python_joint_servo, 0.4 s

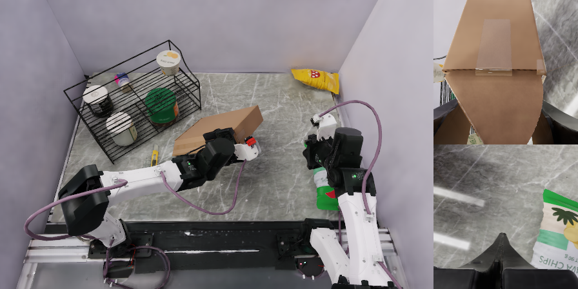R joints -4 43 49 -43 -16 -11, 236 -282 217, 79 21 -58, 27 -96 1, 0. L joints -63 89 60 1 -32 36, 291 -27 205, 82 -43 -38, -55 -41 -73, 61. Camera -181 21 963, 51 -3 -86, -2 -100 2
right.servo_j([-0.078, 0.753, 0.853, -0.752, -0.277, -0.199])
right.gripper.move(0.000)
left.servo_j([-1.103, 1.558, 1.054, 0.018, -0.558, 0.636])
left.gripper.move(0.061)

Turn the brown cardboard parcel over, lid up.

left.servo_j([-1.161, 1.719, 0.713, 0.766, -0.563, 1.354])
left.gripper.move(0.021)
